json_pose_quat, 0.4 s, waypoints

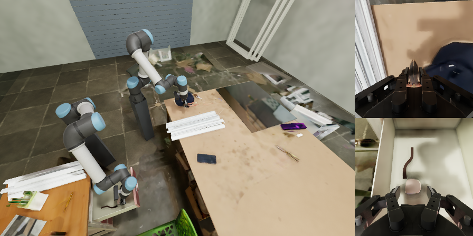R 707 -279 101, -18 -47 -87, -94 34 1, 59. L 465 574 414, 4 12 -99, -92 38 1, 21. Camera 1158 -75 1336, -50 41 -76, 63 78 0
{"right": {"position": [0.707, -0.279, 0.101], "rotation": [0.214, 0.554, -0.792, 0.145], "gripper": 0.059}, "left": {"position": [0.465, 0.574, 0.414], "rotation": [0.052, -0.555, 0.829, 0.040], "gripper": 0.021}}

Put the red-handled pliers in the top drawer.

{"right": {"position": [0.686, -0.208, 0.231], "rotation": [0.121, 0.524, -0.827, 0.161]}, "left": {"position": [0.479, 0.507, 0.491], "rotation": [-0.035, -0.674, 0.737, 0.024], "gripper": 0.000}}
